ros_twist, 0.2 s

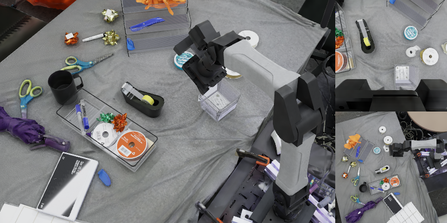R 367 -147 187, 35 -15 -93, -21 -98 8, 39. Camera 55 479 1151, 32 -43 -85, -80 -59 0

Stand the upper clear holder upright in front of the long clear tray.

twist: {linear: {x: 0.006, y: -0.031, z: -0.053}, angular: {x: -0.03, y: 0.12, z: -0.04}}
gripper: {position: 0.040}
